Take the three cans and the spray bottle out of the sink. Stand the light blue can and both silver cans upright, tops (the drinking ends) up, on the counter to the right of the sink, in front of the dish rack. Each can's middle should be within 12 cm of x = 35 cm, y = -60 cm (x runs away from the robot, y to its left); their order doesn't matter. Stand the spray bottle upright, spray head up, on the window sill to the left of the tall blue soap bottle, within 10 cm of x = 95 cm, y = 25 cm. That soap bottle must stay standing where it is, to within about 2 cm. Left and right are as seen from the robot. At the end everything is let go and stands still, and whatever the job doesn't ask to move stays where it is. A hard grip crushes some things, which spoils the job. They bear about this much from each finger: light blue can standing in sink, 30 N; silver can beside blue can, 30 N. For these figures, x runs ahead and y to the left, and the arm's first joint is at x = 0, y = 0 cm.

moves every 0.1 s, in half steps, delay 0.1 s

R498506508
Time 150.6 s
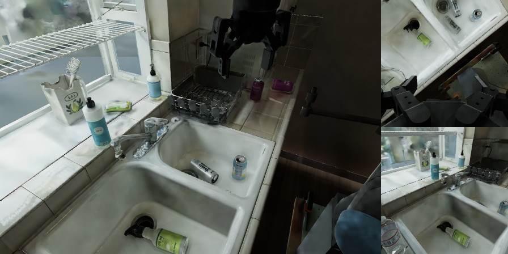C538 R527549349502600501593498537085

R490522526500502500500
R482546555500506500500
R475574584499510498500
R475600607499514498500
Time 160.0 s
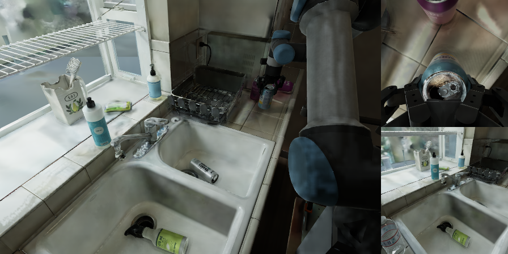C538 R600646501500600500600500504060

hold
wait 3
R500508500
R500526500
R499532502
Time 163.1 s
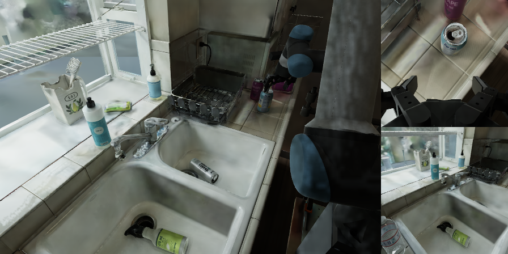C538 R598624472499593536597493521085

R482424391529486492500
R481430394528486491500
R481440403525488493500
R483450418521490494500
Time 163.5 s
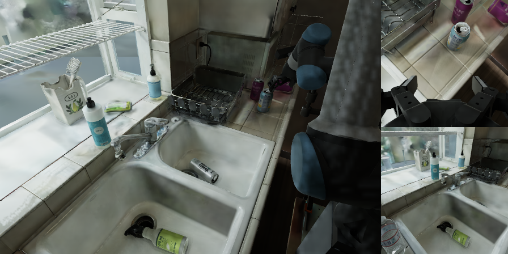C538 R594612452499586551595484528085

R486464435516492494500
R492476462509496497500
R498488485
R501494498
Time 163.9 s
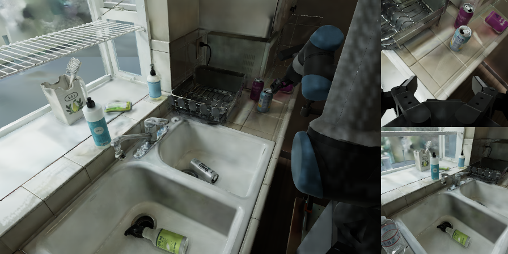C538 R592607444499582557593480530085

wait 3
R492510500498496499500
R468546501490488499500
R432598499480474498500
R393650489470462497500
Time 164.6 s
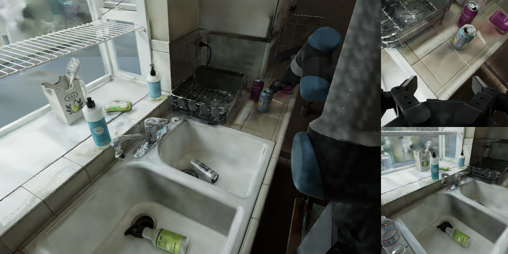C538 R587614444496585552591482537085

R363692468461452497500
R347724440454444495500
R340742407450438494500
R345748375450436494500
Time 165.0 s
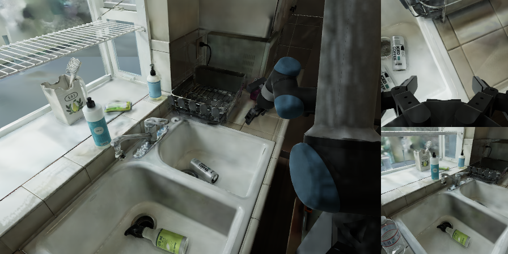C538 R560653434485596524573494568085

R405656412470460497500
R420648397472464496500
R425650378470460495500
R414686339462450493500
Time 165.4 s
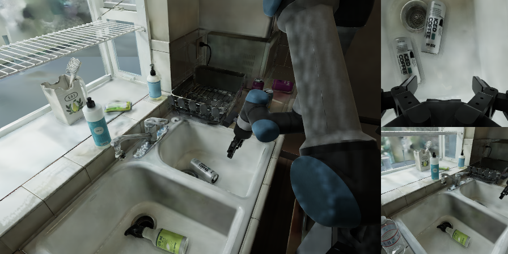C538 R542685414485599498551509586085

R445638367470462495500
R468588411480476496500
R487538459492490500500
R496512486
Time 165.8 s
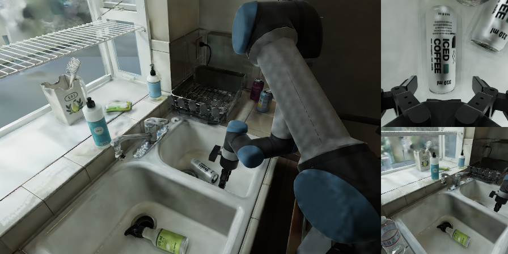C538 R535702396489598482536520591085

R501504496
R501504498
R501504498
R501504498
hold
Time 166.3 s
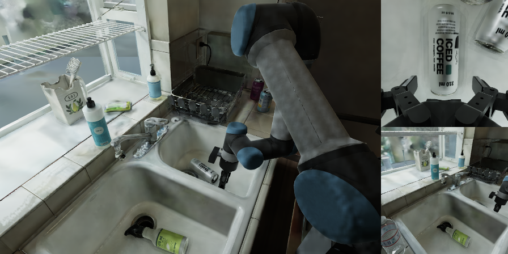C538 R534703395488598482535521591085

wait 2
R495526494
R488578484
R485598479
R490564485
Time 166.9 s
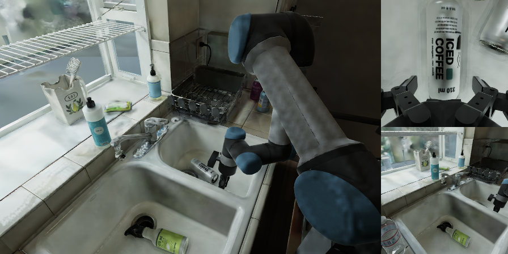C538 R533714393489598482535521591085

R497518495
R498498501
hold
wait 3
R499498502499502502470
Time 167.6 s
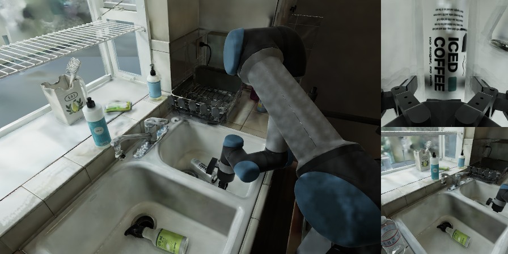C538 R533717393489598482535521591085

R499498502499502502470
R499498502500500500472
R500498500500500500487
hold
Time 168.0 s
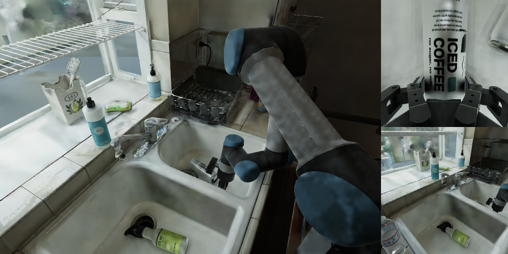C538 R532716393488598482535521591055

hold
hold
hold
R504498501501498496500
R512490503501494488500
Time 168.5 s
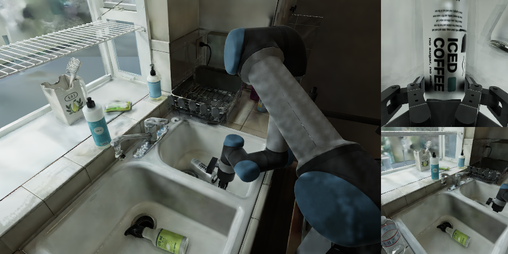C538 R532716393488598482535521591055

R519478506500488477500
R529460508501482467500
R536442513502476457500
R541422518504470451500
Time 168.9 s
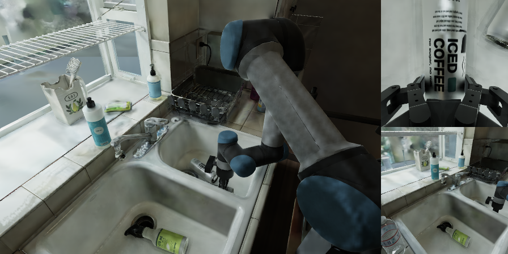C538 R538710394509598483529514595055

R541402523506466445500
R538384528508464444500
R530368532511462443500
R523358536512462445500
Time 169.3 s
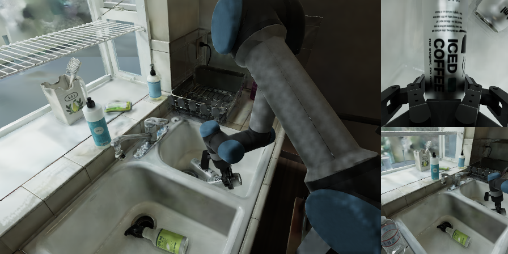C538 R545690399546589493510503599055

R513356535513462450500
R505362533513466456500
R496380528511470464500
R494406521508476471500
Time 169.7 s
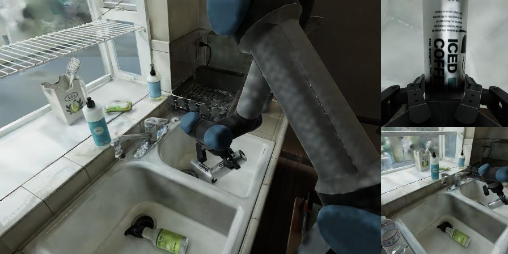C538 R547665405569571512488495599055

R494440513505484483500
R496472505504492493500
R498494501
hold
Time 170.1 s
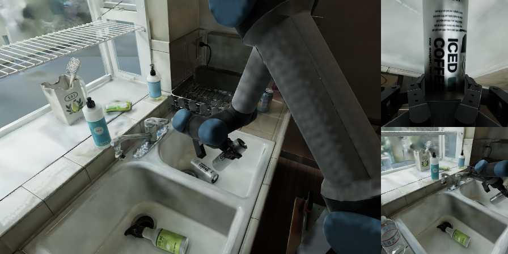C538 R546657407573566519481493598055

hold
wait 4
R506498502499502498500
R519492508500504492500
R538482520505506483500
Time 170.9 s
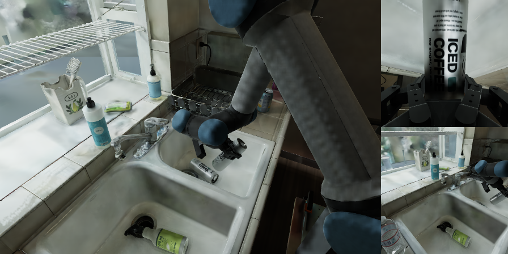C538 R547657407574564518481494598055

R557470533510506474500
R572458544512506466500
R584448556511506462500
R589438566513504456500
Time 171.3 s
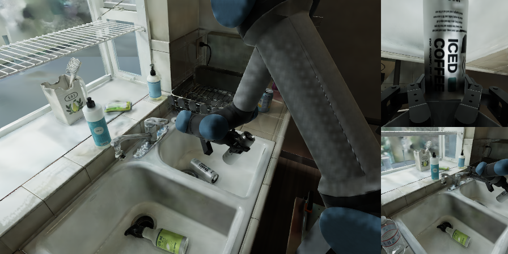C538 R559649414586547520483491598055

R590430577514500454500
R587426586514494452500
R581428599512488453500
R572432609511482455500
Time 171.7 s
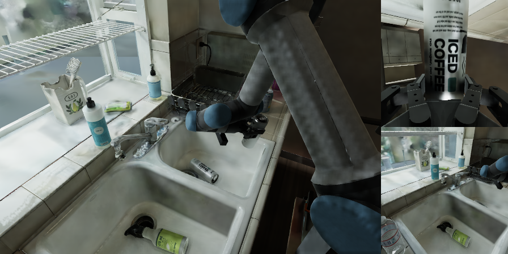C538 R572638427595521524478489597055

R564442617508474459500
R556454621504470466500
R549470625500466471500
R540486625497462480500
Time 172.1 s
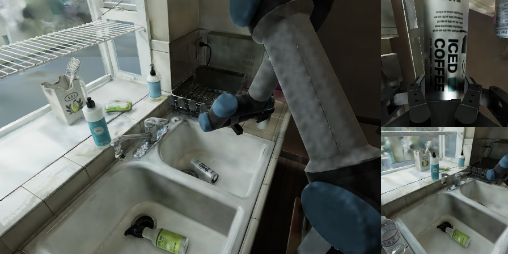C538 R583627449591496541459492591055

R534504618493460488500
R530518611488462497500
R525532599487464502500
R521540585488468507500
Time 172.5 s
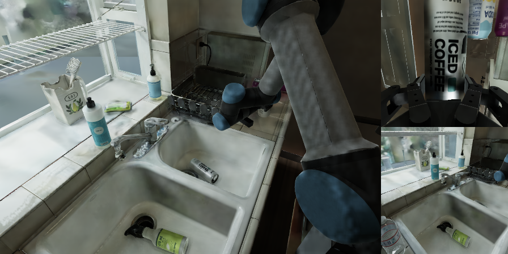C538 R589627470578492562437500578055

R517544570486470511500
R515542556488476513500
R515540542488480511500
R510532530493488510500
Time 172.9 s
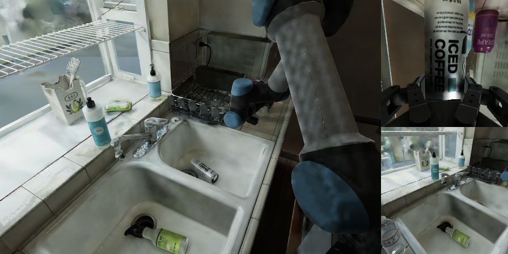C538 R591636484564504577423501564055

R509522517494492507500
R506510508
R506504502
R504502499
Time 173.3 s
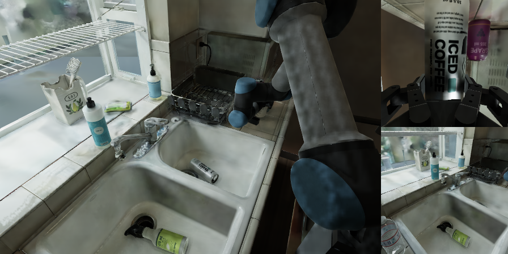C538 R592638486561508579421500561055

R504500499
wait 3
R502508501
R502526501
R500532500
R500522500
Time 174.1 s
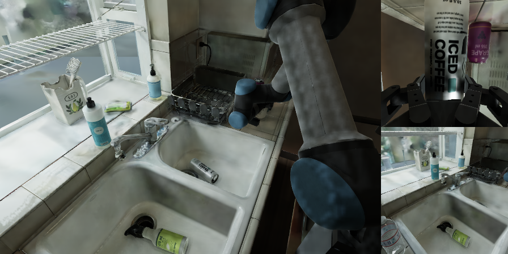C538 R592642486561508579421500561055

R500506500
hold
hold
hold
R500502500500500500530
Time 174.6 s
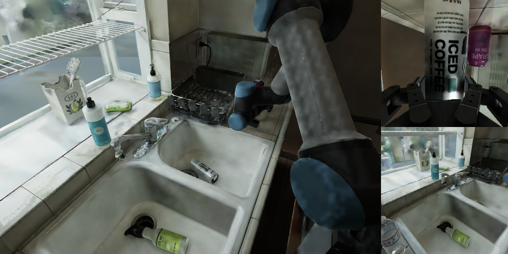C538 R592642486561508579421500561055

R500500500500500500530
R500500500500500500529
R500500500500500500516
hold
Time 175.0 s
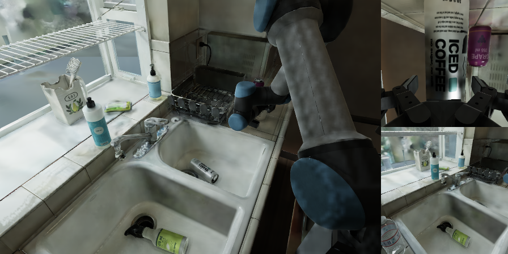C538 R592642486561508579421500561083

hold
hold
R490500491496498499500
R469504464484494497500
R439508424466486494500
